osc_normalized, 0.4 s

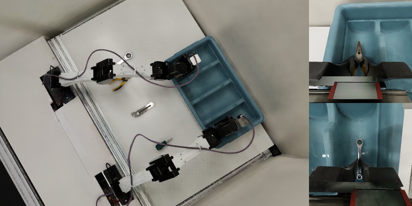R 633 -333 41, 68 -5 -73, -4 -100 4, 11. L 650 38 49, 89 3 -46, 1 -100 -4, 37. Camera 294 -176 1340, 6 10 -99, 85 -52 0

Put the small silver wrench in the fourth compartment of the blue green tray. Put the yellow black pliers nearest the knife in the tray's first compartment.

[-0.002, 0.000, -0.005, -0.005, 0.003, -0.002, 1.00, -0.003, 0.002, -0.009, 0.005, 0.000, 0.000, 1.00]
